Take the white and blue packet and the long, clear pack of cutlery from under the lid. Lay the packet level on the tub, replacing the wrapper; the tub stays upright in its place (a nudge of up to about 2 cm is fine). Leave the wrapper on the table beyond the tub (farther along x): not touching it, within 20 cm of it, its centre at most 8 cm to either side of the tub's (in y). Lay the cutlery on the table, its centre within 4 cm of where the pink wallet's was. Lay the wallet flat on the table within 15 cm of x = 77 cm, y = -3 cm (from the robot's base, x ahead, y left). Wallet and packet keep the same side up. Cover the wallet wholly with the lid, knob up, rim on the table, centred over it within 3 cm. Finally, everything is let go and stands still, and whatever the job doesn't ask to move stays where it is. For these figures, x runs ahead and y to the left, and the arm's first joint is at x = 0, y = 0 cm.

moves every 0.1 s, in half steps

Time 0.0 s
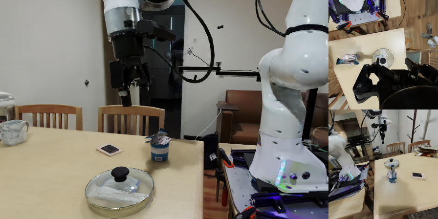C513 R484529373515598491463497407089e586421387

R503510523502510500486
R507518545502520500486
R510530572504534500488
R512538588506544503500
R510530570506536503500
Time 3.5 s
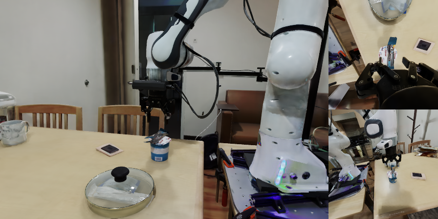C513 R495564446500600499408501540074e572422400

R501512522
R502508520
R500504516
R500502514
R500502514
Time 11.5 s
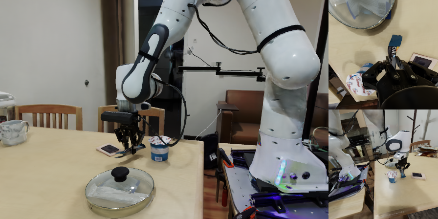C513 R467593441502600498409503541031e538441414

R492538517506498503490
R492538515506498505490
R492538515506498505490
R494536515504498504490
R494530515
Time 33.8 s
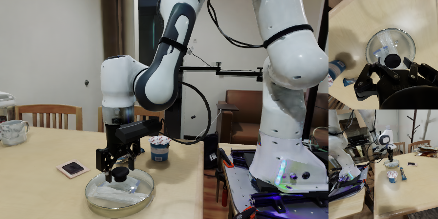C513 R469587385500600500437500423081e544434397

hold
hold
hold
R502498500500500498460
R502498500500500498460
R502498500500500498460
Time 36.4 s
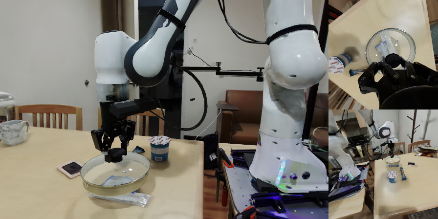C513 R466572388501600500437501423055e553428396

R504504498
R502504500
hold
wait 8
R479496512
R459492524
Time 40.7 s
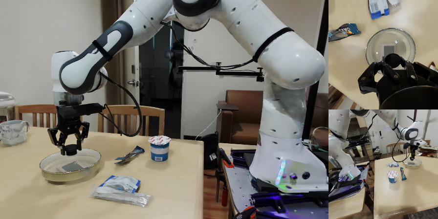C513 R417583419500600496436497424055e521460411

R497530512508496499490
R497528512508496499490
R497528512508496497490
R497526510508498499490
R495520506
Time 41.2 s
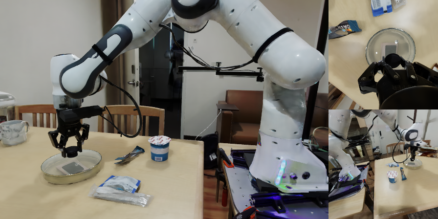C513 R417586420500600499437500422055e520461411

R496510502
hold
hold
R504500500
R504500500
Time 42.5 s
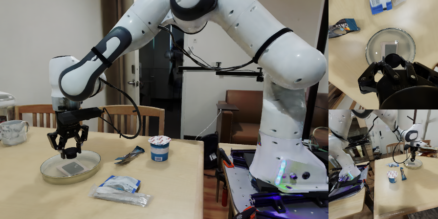C513 R416587421500600501437500423058e520462410

R506476501498500498516
R506456499498500498510
R521442492
R538436484
R566448469496494496500
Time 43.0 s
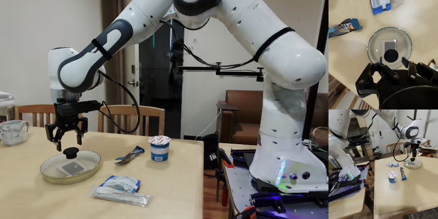C513 R415579421498600502437500422071e522458410

R592464454497488494500
R609480444497484494500
R615488441496478498500
R613492444496474500500
R615496449496472500500
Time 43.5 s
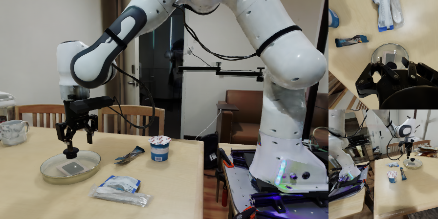C513 R430576413501600502444502417071e530447407

R614500451496472502500
R612502452496470502500
R591502462498476502500
R589504462498476502500
R589506462498474502500
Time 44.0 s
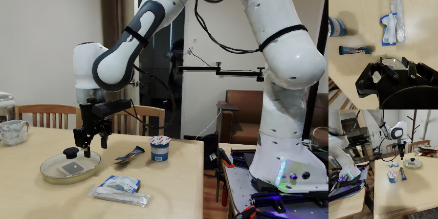C513 R446578405502600501456502410071e538439404

R596512456498472504500
R578508465498476504500
R576510468500478504500
R570510472500480502500
R566510471500482502500
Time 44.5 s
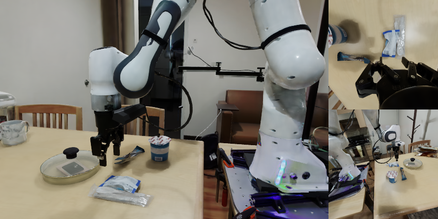C513 R459581399502600501467502406071e542435402

R557510472498484502500
R545504479498486504500
R534506484498490504500
R528506487500492504500
R523506489500492504500
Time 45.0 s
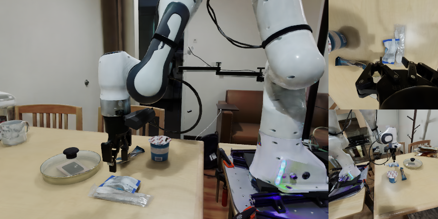C513 R466584396502600501471501404071e544434401

R519506488500494504500
R517506488
R517506488
R515506488
R511502489
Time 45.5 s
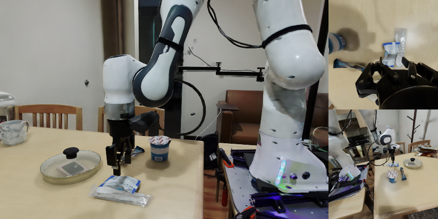C513 R469586395501600500473501404071e544434401

R507500491
R503498492
R503496494
R501496494
R500496496
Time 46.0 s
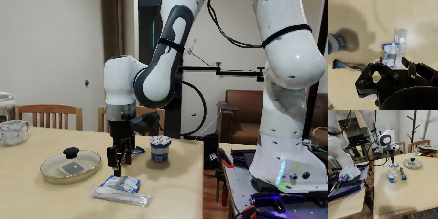C513 R469586394501600500473501404071e544434401

R502496496
R502496498
R502496500
hold
hold
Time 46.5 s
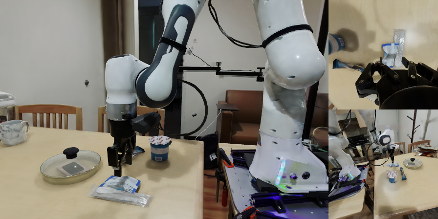C513 R470586394500600500473500404071e545433401

hold
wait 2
R500520502
R500536502
R500542502
R498548500
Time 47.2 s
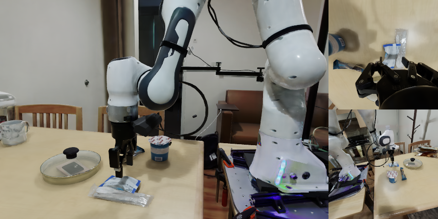C513 R470588395499600501473501404071e544434401

R494548497
R492544497
R490540497
R488536497
R486532496
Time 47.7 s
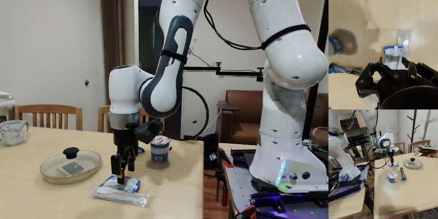C513 R471593395500600501473501404071e540437401

R486532498
R484532498
R486530498
R486524498
R486520498
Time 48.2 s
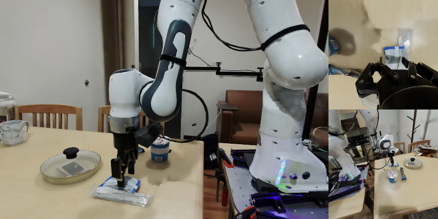C513 R471596395500600501473501404071e538438401

R486518498
R486516498
R486516498
R488514499
R492512499
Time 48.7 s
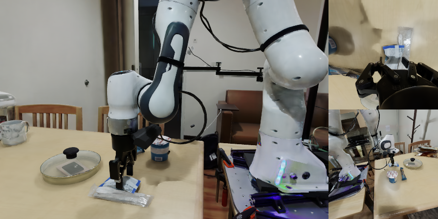C513 R470597394500600501473500404071e537439402

R496506500
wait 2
R502496500
R502496500
R502496500
R502496500
R502496500
R502496500
R502496500
R502496500
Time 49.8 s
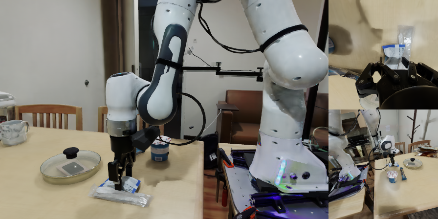C513 R469598394500600500473500404071e536440402

R502496500500500500460
R502496500500500500460
R502496500500500500460
R504496500500500498460
R504496500500500498460
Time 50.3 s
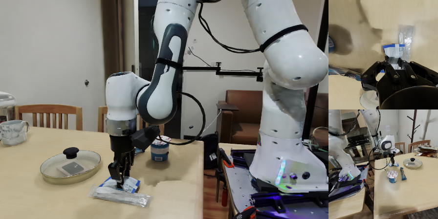C513 R469598394500600500473500404038e536440402

R506498499500500498462
R506478499500500498463
R506456499500500498463
R508438503500500498463
R511426509
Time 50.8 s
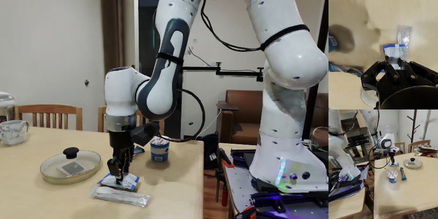C513 R468593394499600501473501404037e539437401

R522424523
R528428533
R539422549
R547416562
R545418562
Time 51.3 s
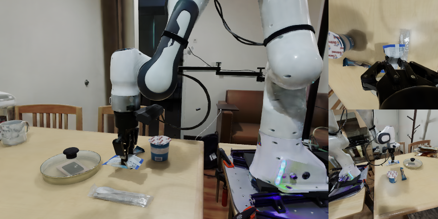C513 R472580402499600502472501404037e551430401

R544422555
R533446532
R523468511
R512486497
R507496493494498497490
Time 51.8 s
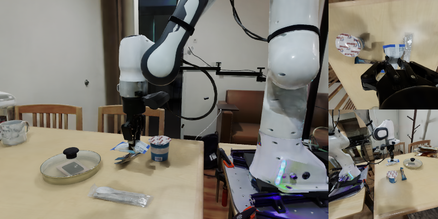C513 R476572408499600503472502404037e561425398

R503500494494498497490
R500498496494498497490
hold
hold
R496498500
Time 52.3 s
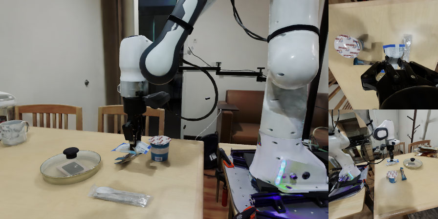C513 R477572408501600500473500404037e561425398

R494498499
R496498500
hold
hold
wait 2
R512498519
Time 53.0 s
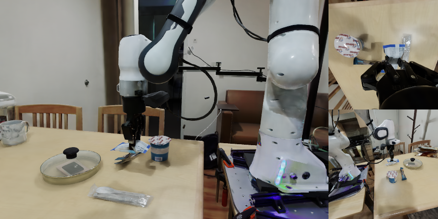C513 R477571408501600500473500404037e561425398

R524494539
R539492563
R551492580
R559492585
R563494584
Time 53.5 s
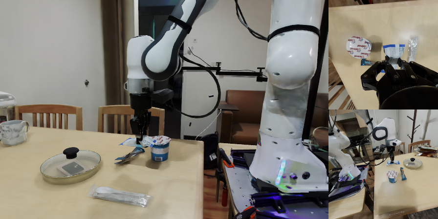C513 R482571420501600499473500404037e564425399

R563496582
R561496581
R546496558
R544498557
R546498558
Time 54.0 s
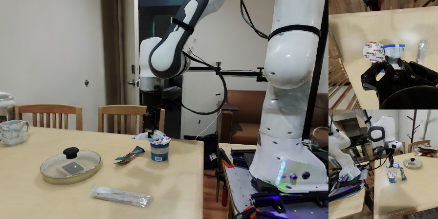C513 R491570433502600499473500404037e567424400

R546498560
R544502559
R539506551
R530508540
R521516529
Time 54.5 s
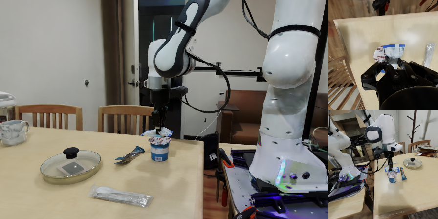C513 R498571443503600499473499404037e569423402

R514520520504500504490
R510526515503500506490
R506528515503498506490
R504530515504498504490
R502532514
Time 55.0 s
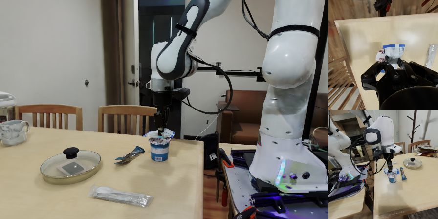C513 R500573444502600499473499404037e568424403

R501532512
R499530512504500504490
R499524512504500504490
R499518512506500505490
R497514512506500505490
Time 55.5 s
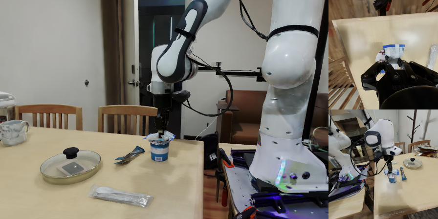C513 R500575444502600498473499404037e567424405

R497512512506498505490
R499512512506498505490
R501512508
R502510504
R500504502
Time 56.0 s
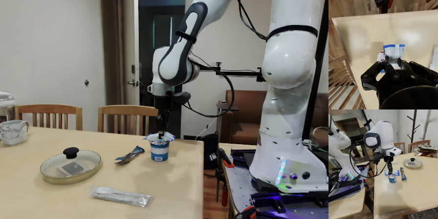C513 R500577446500600500473500404037e566425406

hold
hold
hold
hold
R498498498500502500540
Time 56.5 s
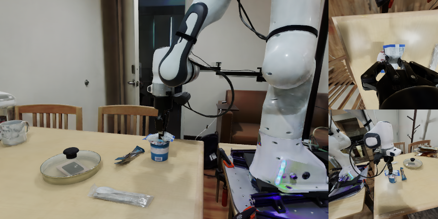C513 R500577446500600500474500403037e566425406

R500498498500502500540
R498476498500502500540
R498454498500502500532
R494438485500502500522
R491428469498502498512
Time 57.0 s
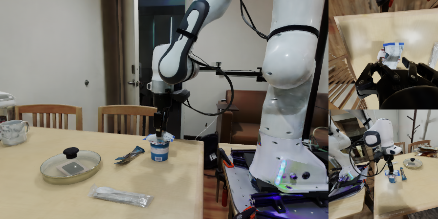C513 R499573446499600502474501404075e568424404

R482440442
R473456418496500498500
R478472425
R479488419494498497500
R479496417494498495500
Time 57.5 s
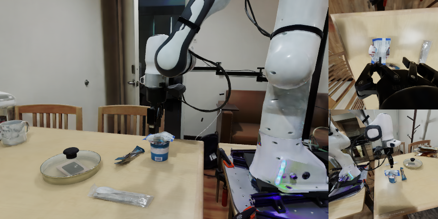C513 R492567435498600503476502403076e571422398

R476500411494498495500
R471506404494498495500
R469514404494498495500
R466522406494498495500
R472520430494498495500
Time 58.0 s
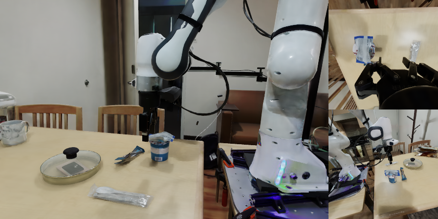C513 R487569419499600502478502402076e569423396

R467526434
R461530433496496498500
R454536424
R461532437
R459536433498496500500
